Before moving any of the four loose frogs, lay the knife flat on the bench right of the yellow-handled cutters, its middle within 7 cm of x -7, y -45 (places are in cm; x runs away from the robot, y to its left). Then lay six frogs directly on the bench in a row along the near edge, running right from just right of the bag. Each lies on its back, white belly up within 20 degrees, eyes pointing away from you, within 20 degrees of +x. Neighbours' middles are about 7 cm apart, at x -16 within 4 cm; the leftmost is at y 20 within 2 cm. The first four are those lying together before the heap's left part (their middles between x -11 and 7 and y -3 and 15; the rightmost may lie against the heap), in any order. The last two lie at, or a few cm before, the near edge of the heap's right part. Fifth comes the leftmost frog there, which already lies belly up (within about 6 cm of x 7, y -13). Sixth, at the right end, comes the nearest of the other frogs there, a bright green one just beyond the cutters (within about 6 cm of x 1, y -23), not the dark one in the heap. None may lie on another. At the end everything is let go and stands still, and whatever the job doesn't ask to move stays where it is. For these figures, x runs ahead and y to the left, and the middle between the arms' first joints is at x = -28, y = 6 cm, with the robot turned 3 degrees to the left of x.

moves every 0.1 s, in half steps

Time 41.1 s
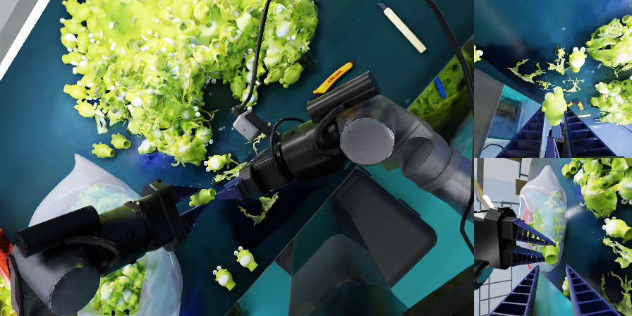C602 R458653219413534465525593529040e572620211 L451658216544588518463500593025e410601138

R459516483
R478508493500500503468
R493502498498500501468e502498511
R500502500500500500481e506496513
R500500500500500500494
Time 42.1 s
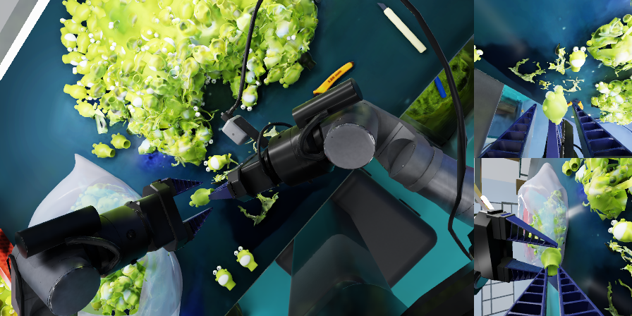C602 R454655217413534465526594524015e570621213 L451658216544588518462500593053e410601138

R500498500457516484490 L499500498497500505505
R501502502434526472490 L500498500498500507500
R500500500415534465490e505496503 L500500500497500508500
R501502502407536462490e510494505 L501500502496502511500
R504506499405536460490 L501500502496500514500
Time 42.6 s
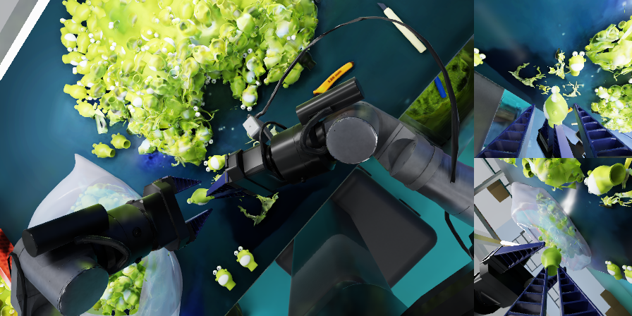C602 R453654217413534465548573451015e570621212 L451658216537592515462500593055e410600141

R502504499404538461490 L502498499495500515500
R501502502404538461490 L502498499495502515500
R501502502404538461490e513492497 L501498502493502514500
R501502502404538461490e517490501 L501500502495500512500
R505504496407534462490 L500500503496500511500
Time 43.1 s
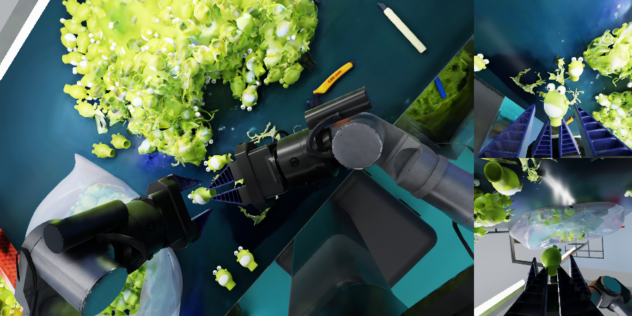C602 R454655217413533465532486406015e572620210 L451658216526596511462500593055e410598146

R503500497411534463490 L500500500497502508500
R502498499434526472490 L500498500498500507500
R500498497453518482490 L500500500498500507500
R500498500477508491490
R500500500495502497490e508496509
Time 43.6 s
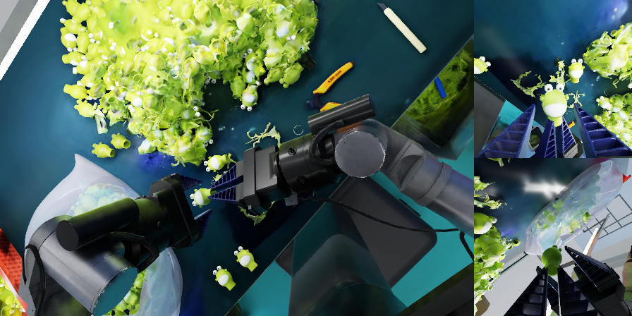C602 R454655217413534465510441420015e573620208 L451658216522597509463500593055e411597148

Re506496510
R499496498
R499496498
hold
hold
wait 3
